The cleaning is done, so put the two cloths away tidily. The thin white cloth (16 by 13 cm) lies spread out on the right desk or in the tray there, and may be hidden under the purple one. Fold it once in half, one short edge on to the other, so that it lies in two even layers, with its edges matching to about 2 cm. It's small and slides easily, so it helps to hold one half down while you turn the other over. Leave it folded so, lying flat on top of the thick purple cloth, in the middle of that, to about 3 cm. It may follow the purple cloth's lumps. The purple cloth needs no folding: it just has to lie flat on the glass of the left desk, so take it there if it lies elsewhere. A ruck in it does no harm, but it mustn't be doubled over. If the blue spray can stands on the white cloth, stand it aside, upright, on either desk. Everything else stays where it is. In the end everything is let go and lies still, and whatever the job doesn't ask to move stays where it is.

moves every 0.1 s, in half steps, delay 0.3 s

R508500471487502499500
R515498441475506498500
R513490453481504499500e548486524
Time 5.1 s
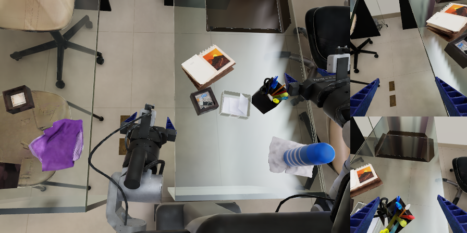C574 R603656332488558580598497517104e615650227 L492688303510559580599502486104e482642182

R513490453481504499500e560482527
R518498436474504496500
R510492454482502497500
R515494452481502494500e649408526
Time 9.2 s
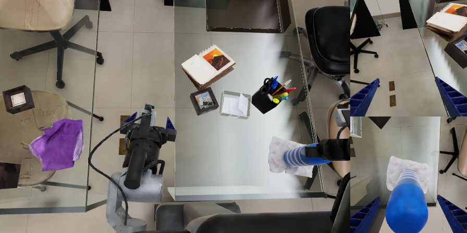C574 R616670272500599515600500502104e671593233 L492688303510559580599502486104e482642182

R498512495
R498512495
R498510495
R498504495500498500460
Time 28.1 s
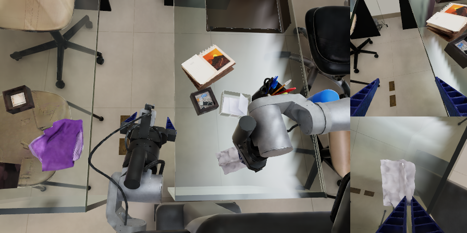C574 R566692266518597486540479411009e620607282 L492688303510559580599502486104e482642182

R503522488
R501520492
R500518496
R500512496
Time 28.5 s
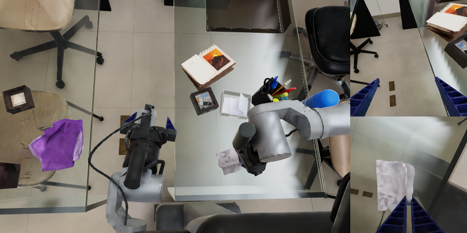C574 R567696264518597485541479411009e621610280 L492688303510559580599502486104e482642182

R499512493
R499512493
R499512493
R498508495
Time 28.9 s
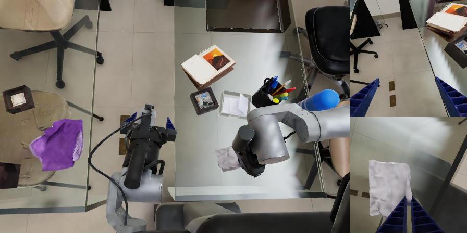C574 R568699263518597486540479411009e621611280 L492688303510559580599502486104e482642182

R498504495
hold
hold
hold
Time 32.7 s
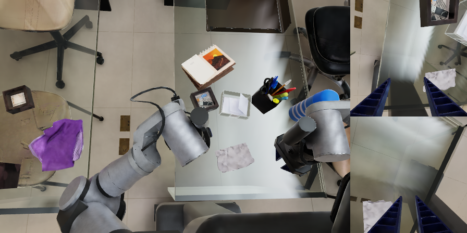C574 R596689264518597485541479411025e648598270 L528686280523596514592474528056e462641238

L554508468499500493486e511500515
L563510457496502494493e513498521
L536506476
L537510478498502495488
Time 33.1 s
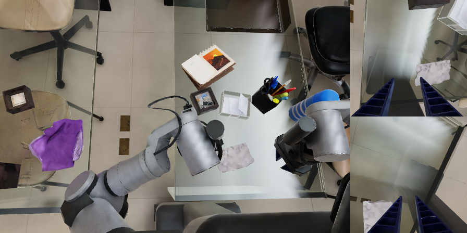C574 R596689264518597485541479411025e648598270 L536688275526596513592471528046e464641240

L540516477498500495488e510502506
L540518471495502496494e511500511
L527512483
L515518491
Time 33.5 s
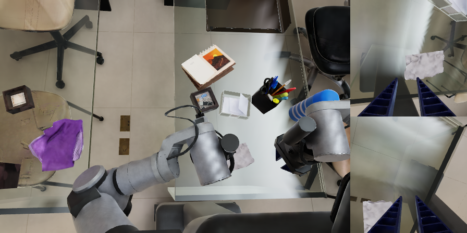C574 R596689264518597485541479411025e648598270 L546690269529595511591469527034e467642242

L506524496
L502524496e490494503
L502520496e489492506
L500516500
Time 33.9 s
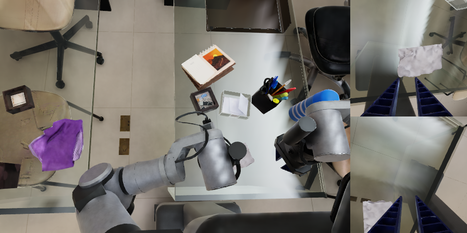C574 R596689264518597485541479411025e648598270 L551694266531595510591468527031e469642243

L500514500
L500514500
L501514498
L502514496
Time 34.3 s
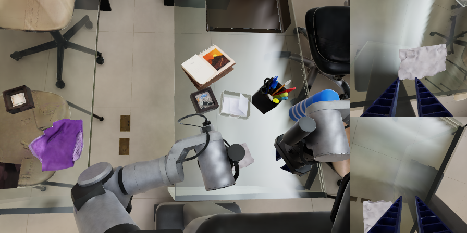C574 R596689264518597485541479411025e648598270 L551697266531595509591468527031e468642243

L502508496
L501504498
hold
hold
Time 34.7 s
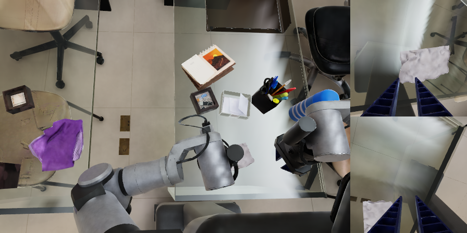C574 R596689264518597485541479411025e648598270 L551699266530595509591468527031e468642243

hold
L500506500
L497510501
L497512503
L494512504
L493514506
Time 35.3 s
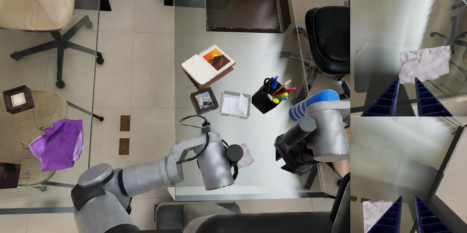C574 R596689264518597485541479411025e648598270 L551700266531595509591468527031e468642242

L493514506
L494514504
L495512502
L496512500
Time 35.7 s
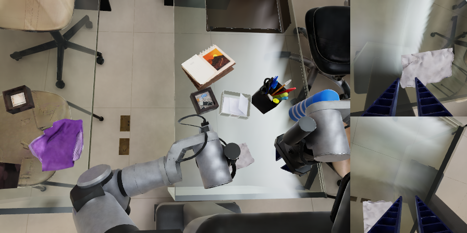C574 R596689264518597485541479411025e648598270 L551703267531595509591468527031e467642242

L498512499
L498510499
L498510499
L500510500
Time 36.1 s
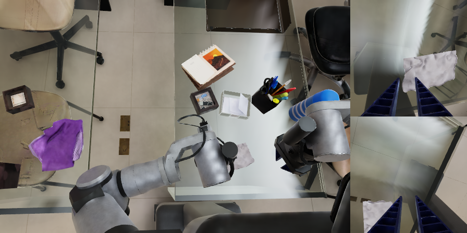C574 R596689264518597485541479411025e648598270 L550705267531595509591468527031e467642241

L498510499
L500500500
L500500500
hold
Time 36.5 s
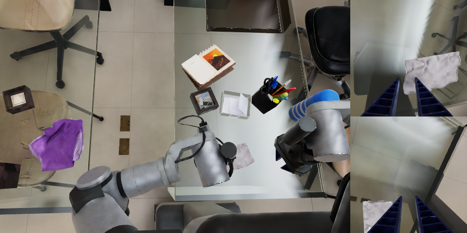C574 R596689264518597485541479411025e648598270 L550706267531595509591468526031e467642241

hold
L500498500500500500470
L502502501500500500470
L500502500500500500484
L500502500500500500489
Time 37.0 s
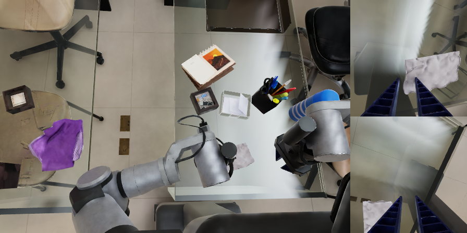C574 R596689264518597485541479411025e648598270 L550706267531595509591468527024e467642241

L500500500500500500489
L500500500500500500489
hold
L500502500
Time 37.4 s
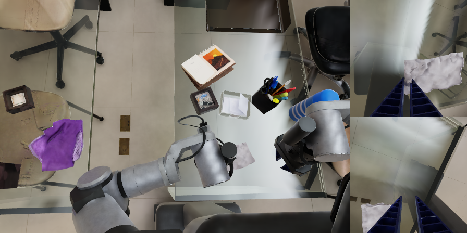C574 R596689264518597485541479411025e648598270 L550706267531595509591468527012e467642241

L502502501
L502504501
L500500500
L500500500
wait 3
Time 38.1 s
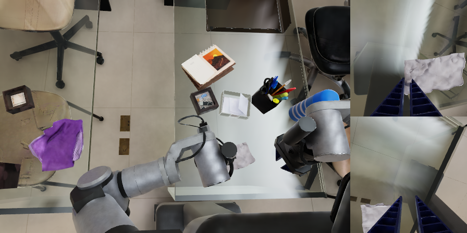C574 R596689264518597485541479411025e648598270 L550706267531595509591468527012e467642241

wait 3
L503478503
L504454506
L508442512
L508442512
L506466507
L503488503
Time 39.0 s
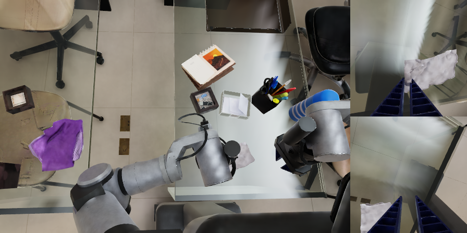C574 R596689264518597485541479411025e648598270 L551700268530595509591469527012e468642243

hold
hold
hold
hold
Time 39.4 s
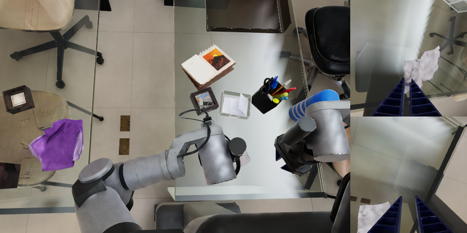C574 R596689264518597485541479411025e648598270 L551695269531595509591468526011e469641246

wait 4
L492456510
L484412519
L480394533
L475400529e478448558
L456422528e455438546
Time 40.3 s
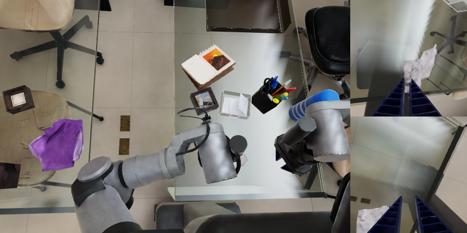C574 R596689264518597485541479411025e648598270 L549687270530595508591469527010e467638249

L439442527
L433470520501500503491
L431488515500500504491e432448492
L431496511e427440488
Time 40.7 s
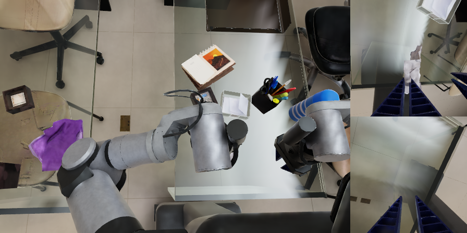C574 R596689264518597485541479411025e648598270 L542671274530595508591468527010e462630257

L432498513502500505491
L432500509
L432500509498500504491
L456502506e464460481
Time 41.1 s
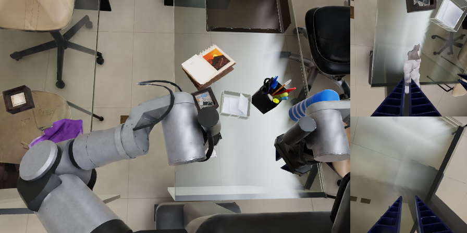C574 R596689264518597485541479411025e648598270 L525669277527596508592472527010e447619253

L458502509e465458479
L439502507498500504491
L426502511
L458502509
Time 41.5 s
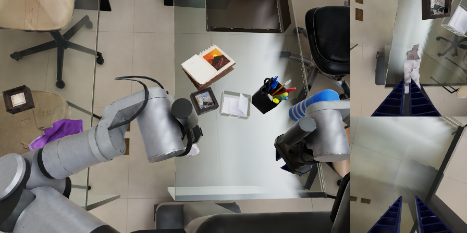C574 R596689264518597485541479411025e648598270 L516669277526596507593473527010e439612248

L456502508500498504491
L441500508
L428502512498498504491
L456502508
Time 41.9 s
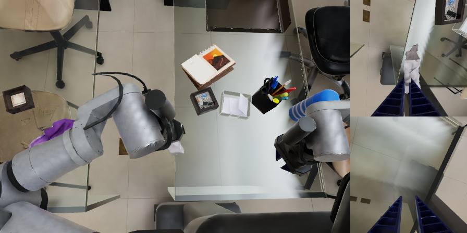C574 R596689264518597485541479411025e648598270 L504669279524597507593476527010e433605241

L455502510501498503491
L438502509501500503491
L425502510498498506491
L454502507e494488482
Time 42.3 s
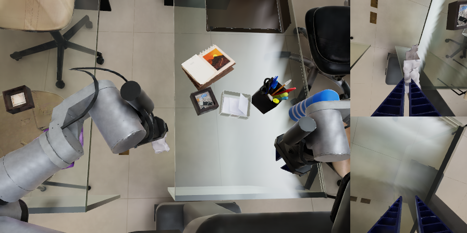C574 R596689264518597485541479411025e648598270 L492669280522597506594478527010e429598235

L455502510e494490482
L441502508499500502491
L425502510500498506491
L454502507
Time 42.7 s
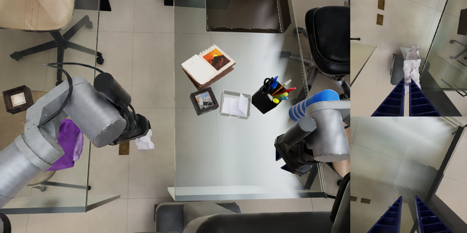C574 R596689264518597485541479411025e648598270 L481669281519598505594480527010e427593231

L454502507
L440500510499500502491
L424502512500496506491
L454502507
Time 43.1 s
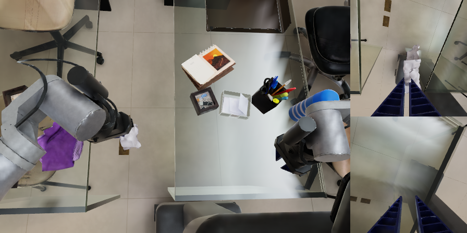C574 R596689264518597485541479411025e648598270 L470670282517598505595482527010e425589227

L454502507
L438500509499500502491
L424500512498498506491
L454500507
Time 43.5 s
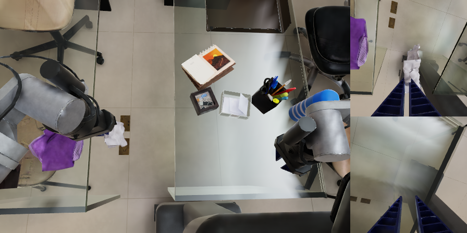C574 R596689264518597485541479411025e648598270 L458670284515599504595485528010e425585225

L454502507
L439502507500500504491
L430502508500498506491
L452500506e500514500
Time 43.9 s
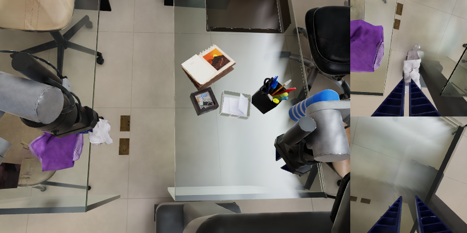C574 R596689264518597485541479411025e648598270 L447670285513599503595487528010e425585224

L461500506e501516503
L465500507
L465500507499498502491
L472502504
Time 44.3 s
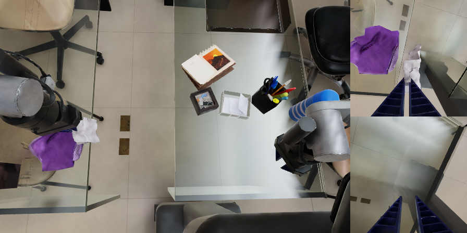C574 R596689264518597485541479411025e648598270 L436671286510599503595489528010e425586224

L477502504
L481502503
L486502503501500503491
L487502501
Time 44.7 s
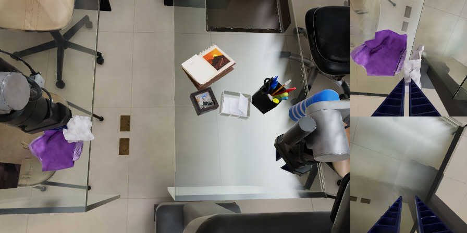C574 R596689264518597485541479411025e648598270 L429670287510599503595490528010e425587225

L485500500
L482500501
L486500503
L495500502
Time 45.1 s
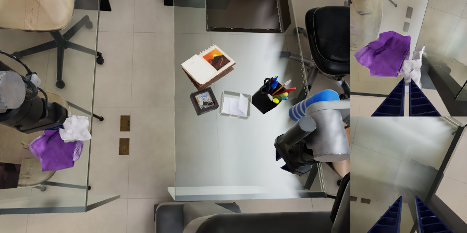C574 R596689264518597485541479411025e648598270 L426671288509600503596491528010e425587226

hold
hold
hold
hold
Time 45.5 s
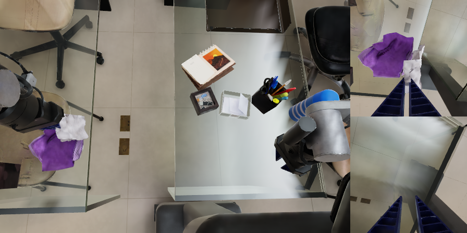C574 R596689264518597485541479411025e648598270 L425670288509600503595491528010e425588226

L499526491
L498552484
L481548477
L463530479
L445520482
L442518483
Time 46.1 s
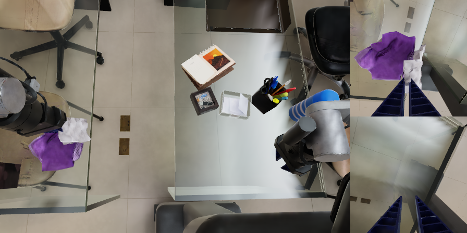C574 R596689264518597485541479411025e648598270 L424677286509600503596491528010e425590225

L441524485
L445532486
L451540487
L459540490
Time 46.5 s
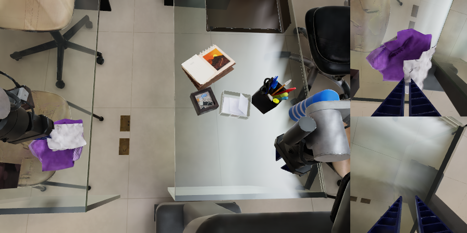C574 R596689264518597485541479411025e648598270 L412682281509600503596491527010e426594224

L474528494
L480522496
L479524498
L482524497
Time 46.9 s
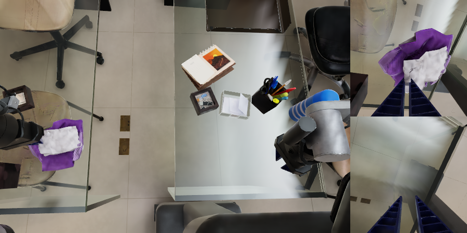C574 R596689264518597485541479411025e648598270 L405689279509600503596491528010e427598226

L486516498
L488512497
L488512497
L490510498
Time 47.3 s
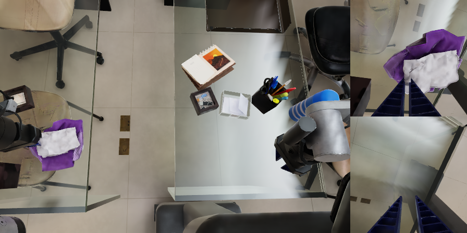C574 R596689264518597485541479411025e648598270 L401694278509600503596491528009e428602228

L490510498
L489510500
L490510498
L494504500
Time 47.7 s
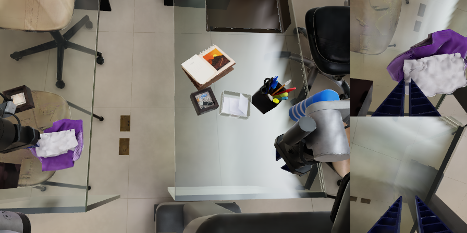C574 R596689264518597485541479411025e648598270 L399696277509600503595491528009e429604230

hold
hold
hold
hold
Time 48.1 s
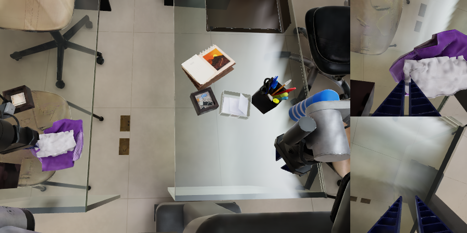C574 R596689264518597485541479411025e648598270 L398697277509600503595491528009e429605231

L499500502499500502518
L499500502499500502518
L502500501500500500513
hold
hold
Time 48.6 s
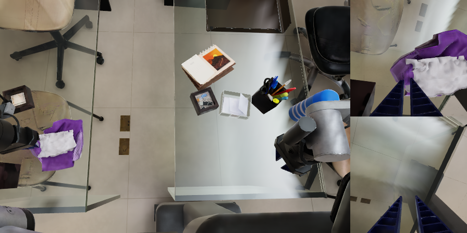C574 R596689264518597485541479411025e648598270 L398698277508600502596491528019e430605231

hold
hold
L491474496
L483446495
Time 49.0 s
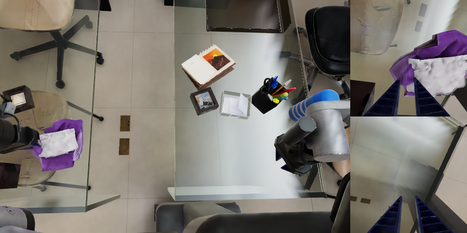C574 R596689264518597485541479411025e648598270 L398698277508600503596491528026e429604231

L492424499
L509420504
L519414506
L526410506
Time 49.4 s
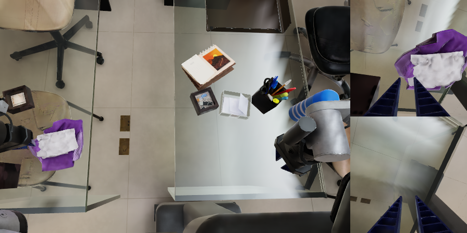C574 R596689264518597485541479411025e648598270 L396688277508600503595491529026e428598229

L516446502
L504486500
L502502496
hold
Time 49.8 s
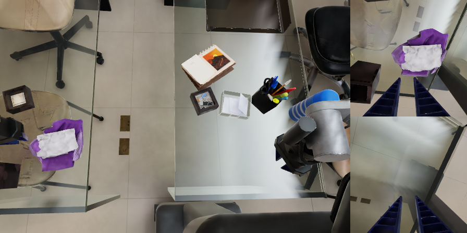C574 R596689264518597485541479411025e648598270 L400673278508600503595491529026e425589225

hold
hold
hold
hold
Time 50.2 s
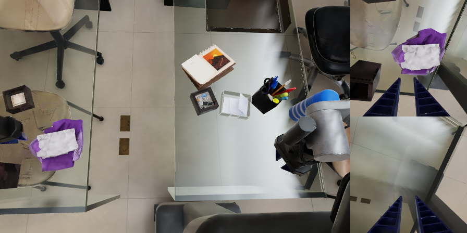C574 R596689264518597485541479411025e648598270 L400672278508600503596491528026e425588225

hold
hold
hold
hold
